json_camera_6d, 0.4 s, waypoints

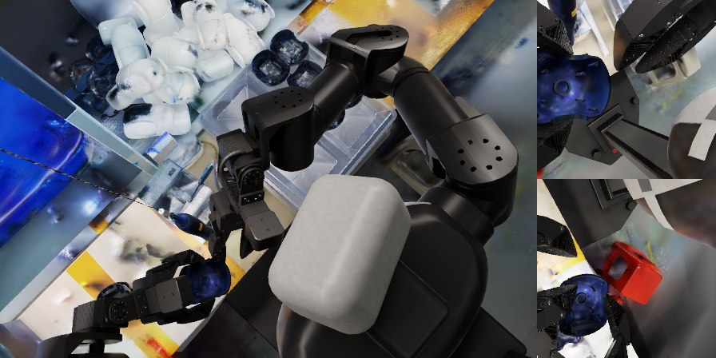R -71 153 780, -11 74 66, -90 21 -38, 34. L -124 207 821, 55 -2 84, 29 94 -17, 76. Camera 1112, 0 -18 -98
{"right": {"position": [-0.071, 0.153, 0.780], "rotation": [0.421, 0.637, -0.645, -0.900, 0.209, -0.381], "gripper": 0.034}, "left": {"position": [-0.124, 0.207, 0.821], "rotation": [0.786, -0.334, -0.520, 0.289, 0.942, -0.168], "gripper": 0.076}}

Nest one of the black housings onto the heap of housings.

{"right": {"position": [0.003, 0.016, 0.814], "rotation": [0.234, 0.758, -0.608, -0.965, 0.107, -0.239], "gripper": 0.092}, "left": {"position": [-0.156, 0.235, 0.850], "rotation": [0.656, -0.559, -0.508, 0.595, 0.797, -0.109], "gripper": 0.064}}
